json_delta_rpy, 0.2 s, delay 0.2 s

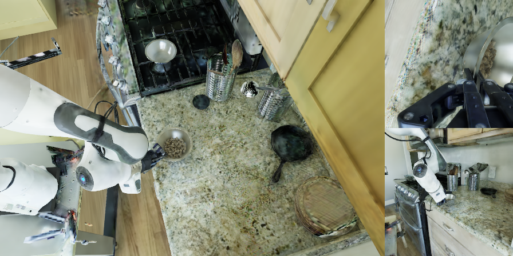R 482 72 45, 52 43 -74, 57 47 67, 7. Camera 561 -267 945, 4 44 -90, 100 -8 1

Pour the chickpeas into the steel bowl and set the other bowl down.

{"arm": {"position": {"x": -5.3, "y": 28.1, "z": 13.1}, "rotation": {"roll": 0.8, "pitch": 1.3, "yaw": 1.4}, "grip": 0.01}}
